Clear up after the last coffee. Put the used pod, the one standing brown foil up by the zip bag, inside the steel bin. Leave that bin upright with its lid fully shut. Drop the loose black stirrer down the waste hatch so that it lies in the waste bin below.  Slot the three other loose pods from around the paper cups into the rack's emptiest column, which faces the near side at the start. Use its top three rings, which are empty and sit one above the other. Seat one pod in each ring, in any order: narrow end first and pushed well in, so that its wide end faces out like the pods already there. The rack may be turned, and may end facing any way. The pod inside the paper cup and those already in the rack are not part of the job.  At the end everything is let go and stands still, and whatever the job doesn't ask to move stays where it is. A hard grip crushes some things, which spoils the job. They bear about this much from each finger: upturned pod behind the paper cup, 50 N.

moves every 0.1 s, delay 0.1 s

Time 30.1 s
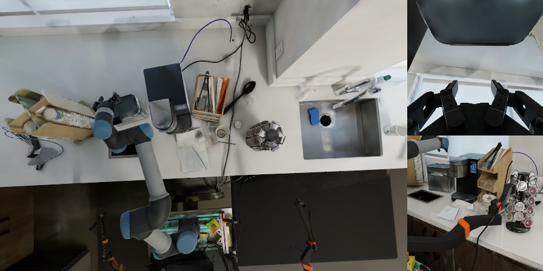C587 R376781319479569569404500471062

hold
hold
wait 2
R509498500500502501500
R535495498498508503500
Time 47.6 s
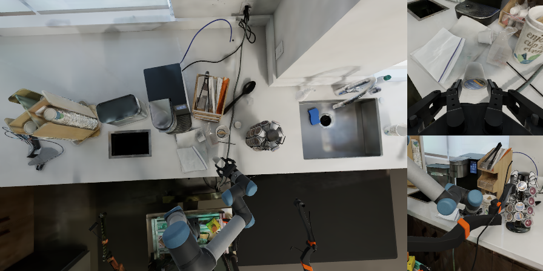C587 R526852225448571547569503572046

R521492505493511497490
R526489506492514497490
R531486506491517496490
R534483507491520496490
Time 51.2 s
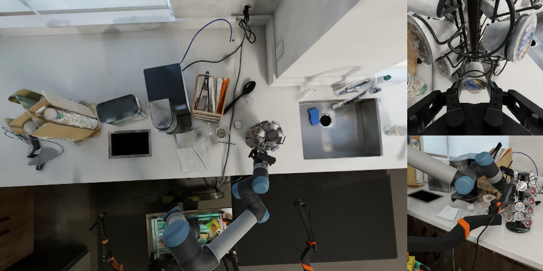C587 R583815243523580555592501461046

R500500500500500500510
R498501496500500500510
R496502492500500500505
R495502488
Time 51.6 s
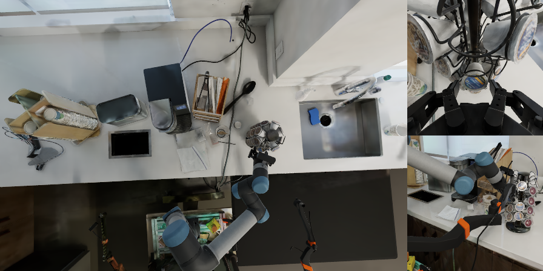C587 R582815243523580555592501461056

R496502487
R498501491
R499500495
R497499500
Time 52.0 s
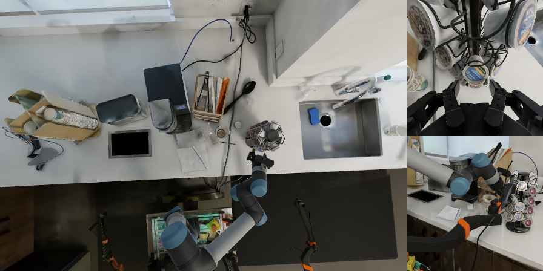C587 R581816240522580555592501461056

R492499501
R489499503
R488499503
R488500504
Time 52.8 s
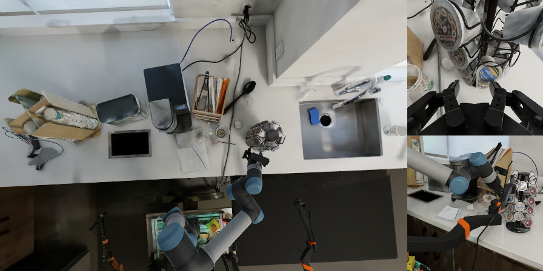C587 R575816243523580555592501461056

R501502506
R502502505
R502502504
R502501502
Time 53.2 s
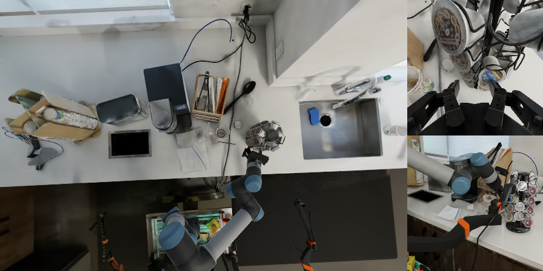C587 R575817245522580555592501461056

R502500501
R500497498
R499494495
R497492493
R497491492
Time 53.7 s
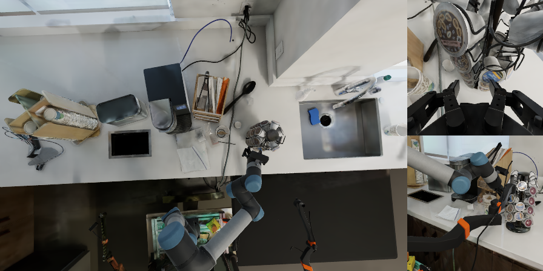C587 R574815244523580555592501461056

R497492491
R498492490
R497493490
R497492490
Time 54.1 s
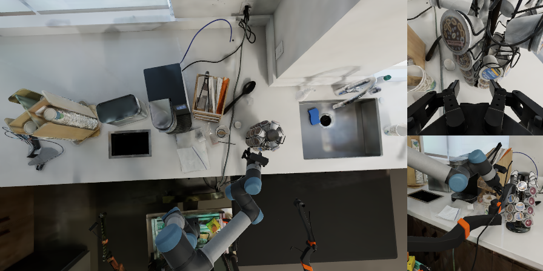C587 R573813242523580555592501461056

R498495493
R500498496
R500500498
R500500498
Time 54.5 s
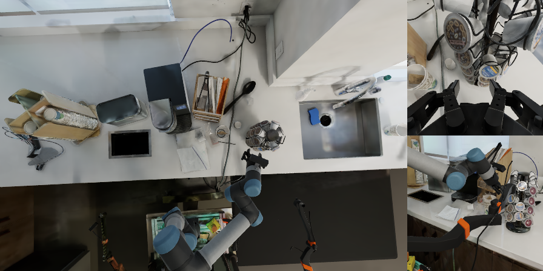C587 R573811241523580555592501461056

R500500498
R501501498
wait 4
R498501500499499499500
R494504503496494496500
R487508506491488492500
R480512510487481489500
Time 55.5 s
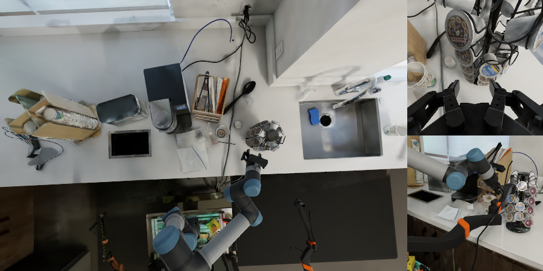C587 R571813241523582553594495467056

R475514512484477487500
R472515514483473485500
R471515513482471485500
R471515512482471485500
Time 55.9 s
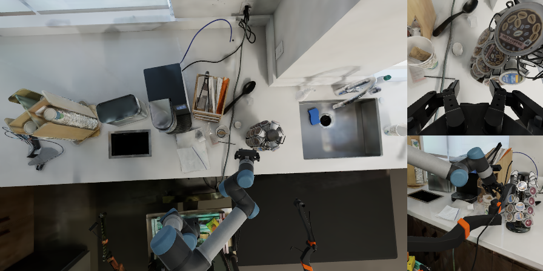C587 R562818245522588542597475500056

R472513511483472487500
R475511510485475488500
R481507507488480491500
R488504505493488494500
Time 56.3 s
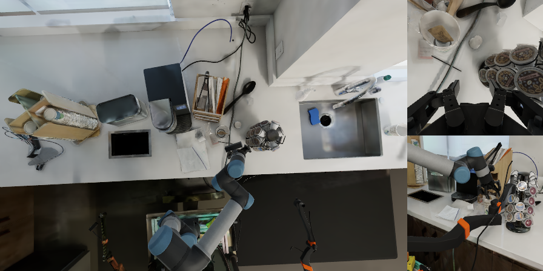C587 R553822248524592532587465536056

R494502503497494497500
R498501503
R499501502
R499501502
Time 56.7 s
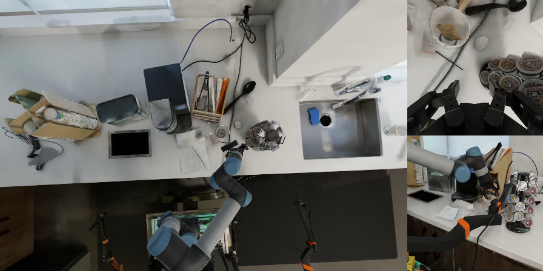C587 R552822248524592531584464541056

R499501502
hold
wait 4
R501500503499499500500
R505503511496494499500
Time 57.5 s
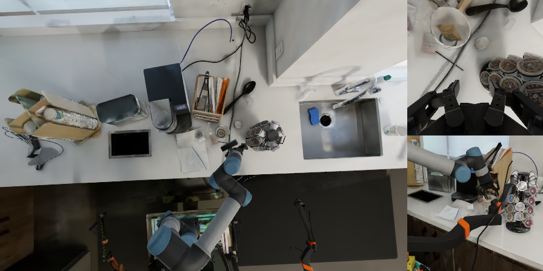C587 R551823249524592531584464541056

R509508523492487497500
R512514534488479495500
R512520542486474494500
R512524547484471494500
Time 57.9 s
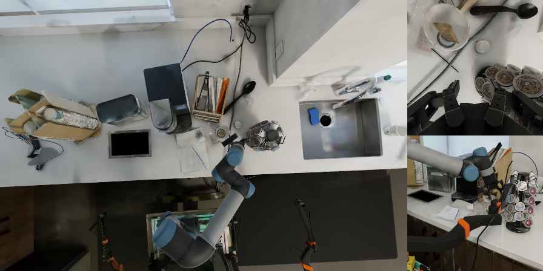C587 R555826259523594524570467563056

R510529550483469494500
R508532549483469495500
R504533545484470496500
R502530538486474497500
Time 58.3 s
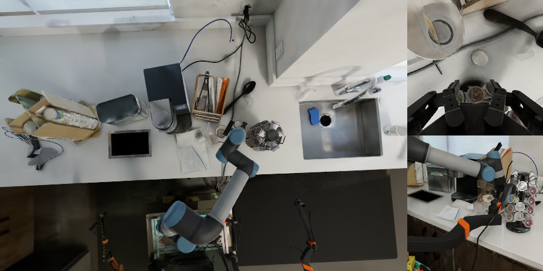C587 R559837277522597513539479590056

R500524529489479497500
R500517517493487498500
R499508507497494499500
R500503502
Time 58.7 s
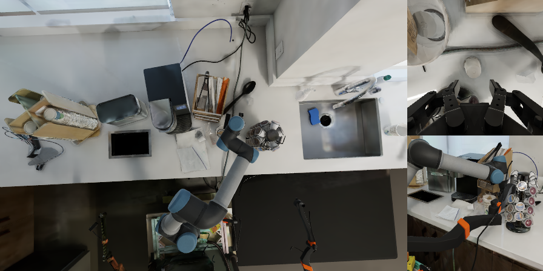C587 R559844285523597507520488597056

hold
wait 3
R499515501499499501500
R498541503499498501500
R498552503498497501500
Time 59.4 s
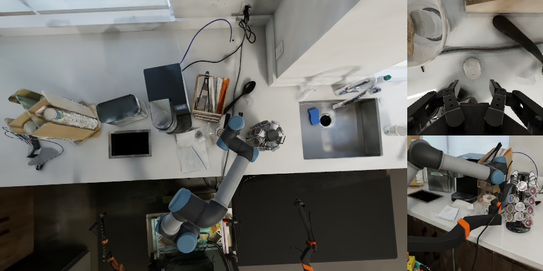C587 R559848285522597507519488597056

R498536501
R499513500
R499502499
R499502499
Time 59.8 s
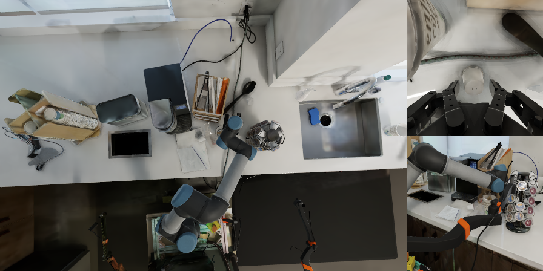C587 R558857286522597506517490598056

hold
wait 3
R500500500500500500460
R500500500500500500460
R500500500500500500460
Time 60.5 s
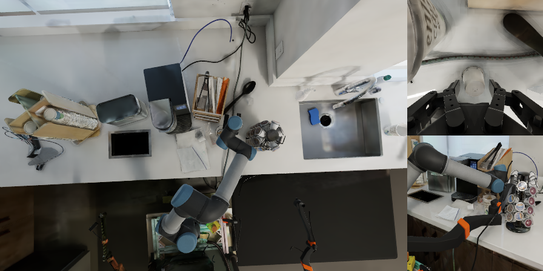C587 R558858285522597506517490598040

R500499500500500500461
R500500500500500500469
R500500500500500500469
R499491494499497501469
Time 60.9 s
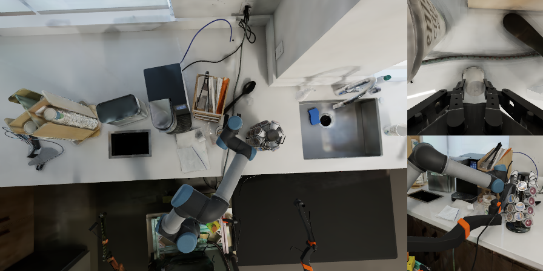C587 R558858286522597506517490598031

R497470476495491503490
R494442453491483506490
R489422433488478508490
R484417424489476510490
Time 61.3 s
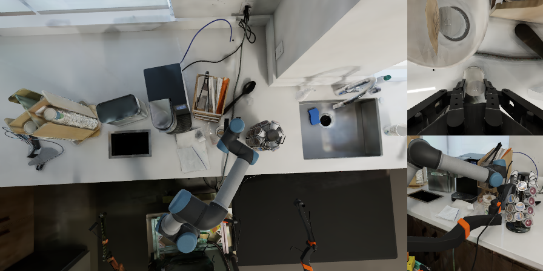C587 R556842272515599500500500600031

R481428429491478510490
R485450449494485507490
R493475475497493503490
R500493493
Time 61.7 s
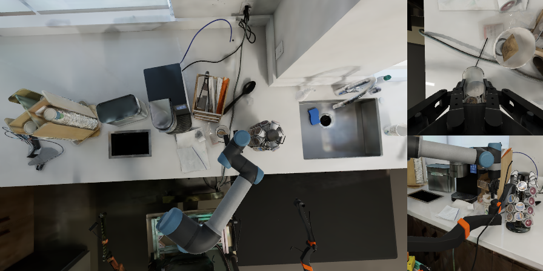C587 R549822253506600493479508597031

R503498499
R503498499
R502498499
R503498499
R502499500
hold
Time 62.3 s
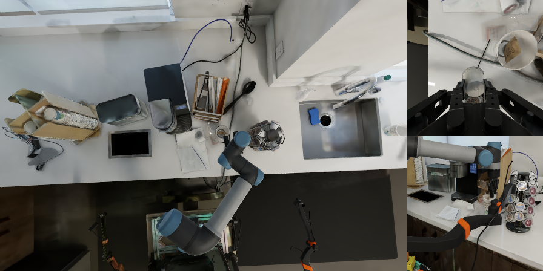C587 R550822252506600493479508597031

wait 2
R499500500500499500490
R497503498499496500490
R494508496496491500490
R491514494493486499490
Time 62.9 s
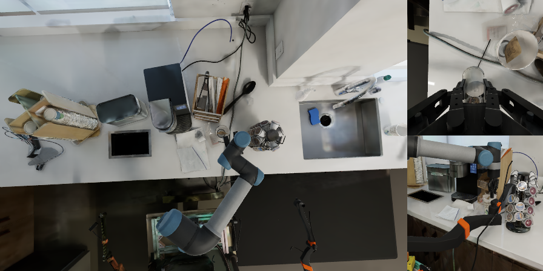C587 R549823252506599492475509596031

R487519493490481499490
R484524490488477499490
R481527488486473500490
R479529486484469501490
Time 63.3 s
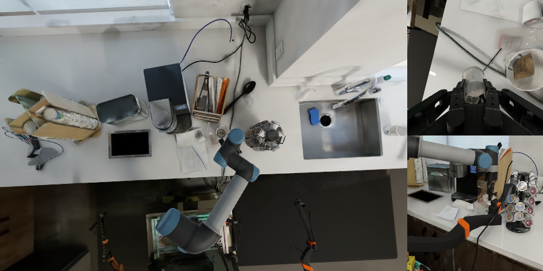C587 R545829249511598482451522585031

R478530485482466502490
R478531484480465503490
R478530482479464504490
R478529482478462505490
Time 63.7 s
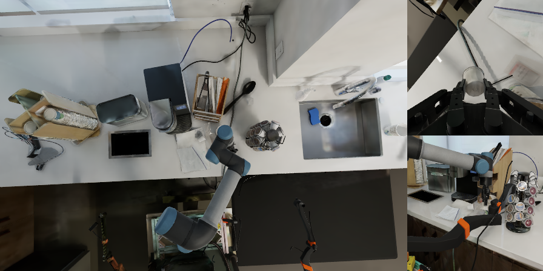C587 R538839244520592466421535550031

R478527481477461506490
R479526482475461506490
R480524482474463506490
R481521484474464507490
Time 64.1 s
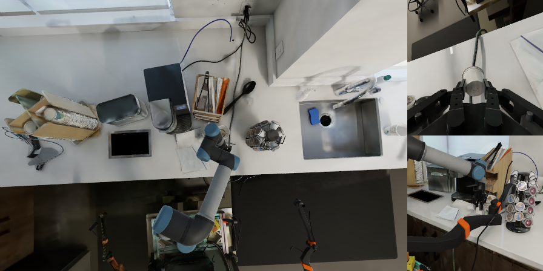C587 R531847237533582453407536498031

R482519484475466508490
R483517486475467508490
R484515487476470507490
R486513489477473506490
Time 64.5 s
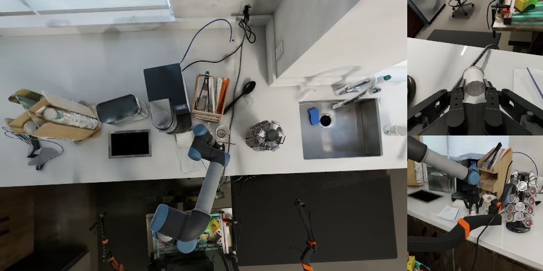C587 R526852233546571446414519452031

R487511490479476506490
R489510492482480505490
R491508494485484504490
R493507495488488503490
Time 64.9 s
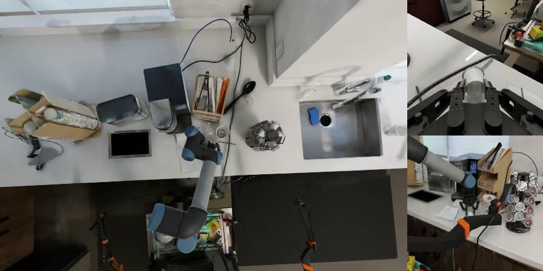C587 R522854230556562445429501429031

R495505496492492502490
R496504497496496501490
R498503498
R498502499
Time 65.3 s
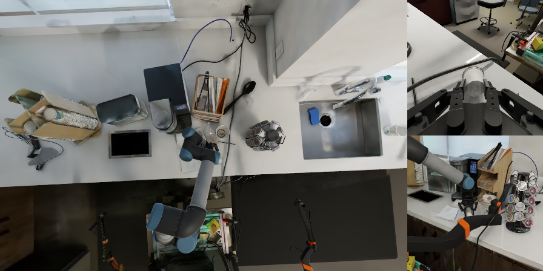C587 R521855230558560445434495425031

R498502499
R498502499
R499502499
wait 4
R500500500500500500540
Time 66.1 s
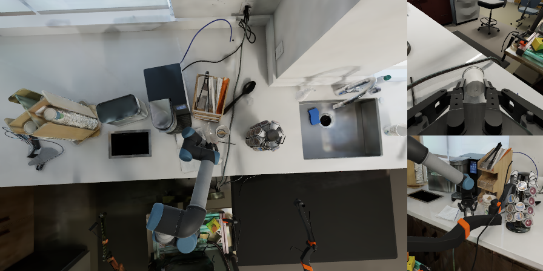C587 R521855229559559445434495425031

R500500500500500500540
R500499500505500506540
R501498499510499512540
R502496498514499516528
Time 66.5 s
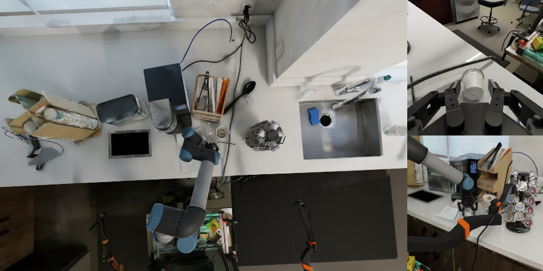C587 R521856229555566448435494424064

R502495498514499516516
R503494499514500516500
R503494499515500516500
R503494499515500516500
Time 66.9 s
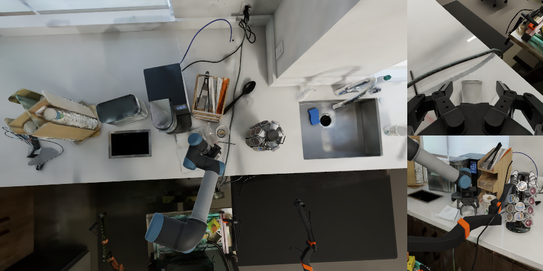C587 R521855229540583462437495423080

R502494498515499516500
R503494499514499516500
R503493499515499516500
R503493499515500516500
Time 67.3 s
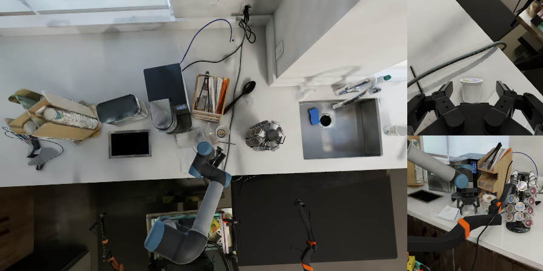C587 R522853228523595478439496421080

R503493498515500516500
R503493499514500516500
R503493499515499516500
R503494500511522509500
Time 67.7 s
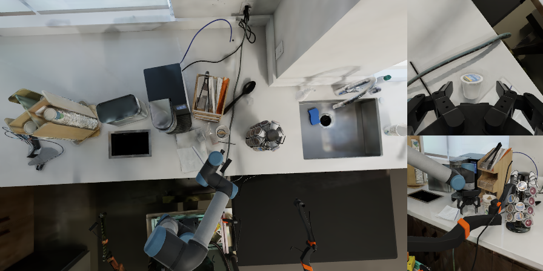C587 R522852228503600496440498420080

R502496499506545503500
R502498500500563499500
R501498500500563499500
R502498501500563500500
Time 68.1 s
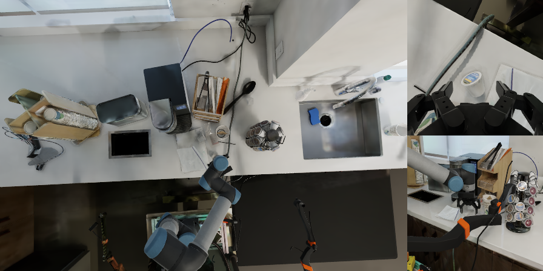C587 R522851228500600499404500471080

R501497501501563500500
R502497501501563500500
R502497501500563499500
R501498501500563500500
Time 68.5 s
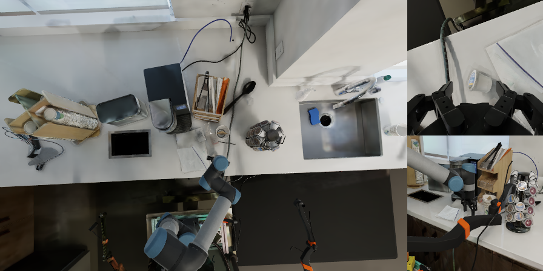C587 R522851228500600499412500547080

R501498501500563500500
R501498501501562500500
R502498501501562499500
R502498501501563499500
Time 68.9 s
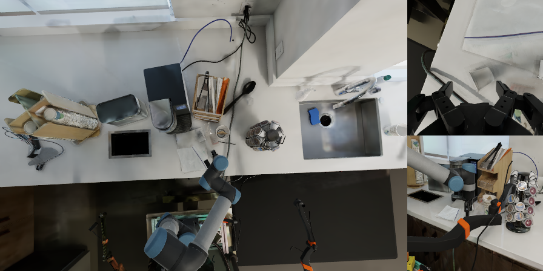C587 R522851228500600500471500596080

R502497501500563500500
R501497500500563500500
R501498500500562500500
R502498500501540499500
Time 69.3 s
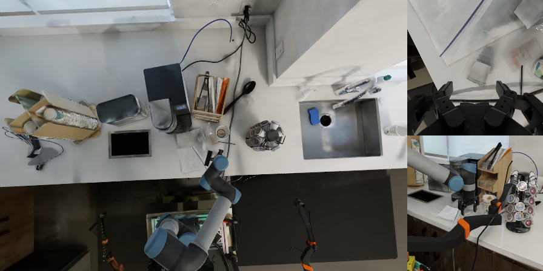C587 R522851228500600499547501588080

R501498501501518500500
R501498501
R501498501
R502498500
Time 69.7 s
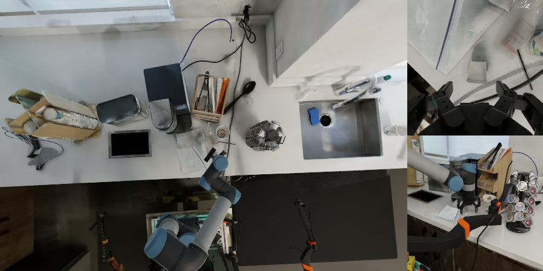C587 R522851228500600500560501580080

R502498500
R502498501
R501498501
hold
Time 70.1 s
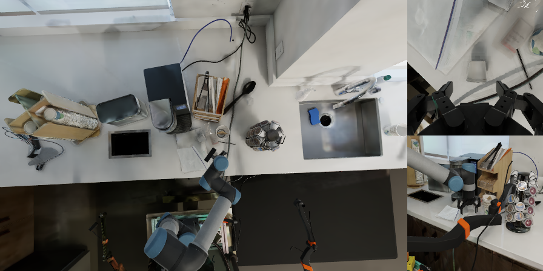C587 R522851228500600500560500580080

hold
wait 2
R500503499500500502500
R498510498502499508500
R496519497506499516500
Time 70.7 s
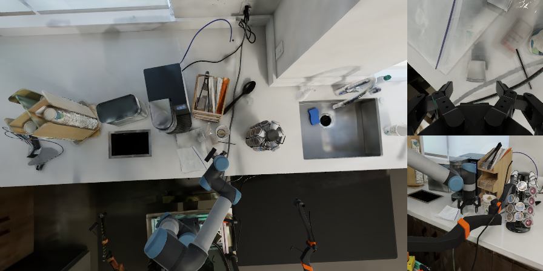C587 R522852228497600501560501580080

R495525496510500524500
R495526497514502528500
R498520499517503528500
R501513502520504526500
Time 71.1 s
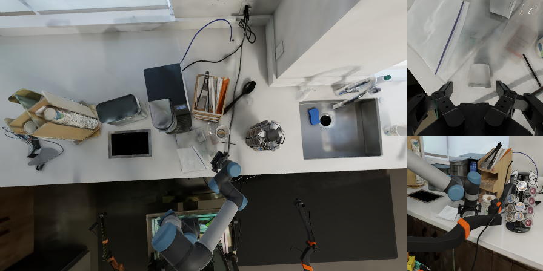C587 R521859227467593517560507580080

R505506503520505522500
R507503503518506517500
R505501501512505511500
R502502500505502505500
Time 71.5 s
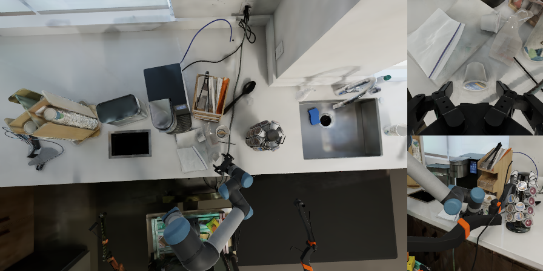C587 R524860229450576540564502577080

R499502499
R499503499
R498502499
R498502500
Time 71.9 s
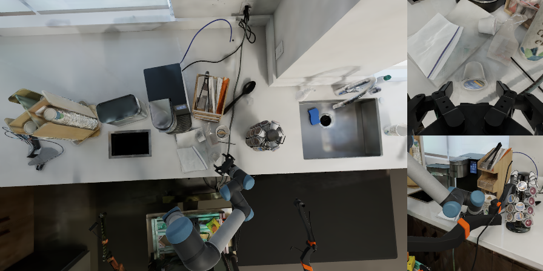C587 R524860228449576541564502577080

hold
hold
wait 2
R500500500500500500460
R500500500500500500460
